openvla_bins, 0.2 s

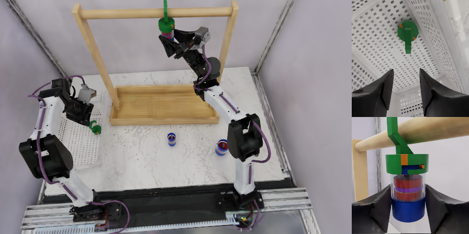R -30 -299 730, -63 -71 -30, 62 -70 36, 48. L -427 22 947, 14 25 96, 91 35 -23, 39. Camera 965, -1 -50 -87

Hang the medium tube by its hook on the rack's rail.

128 127 128 128 128 128 14 128 128 128 128 128 128 119
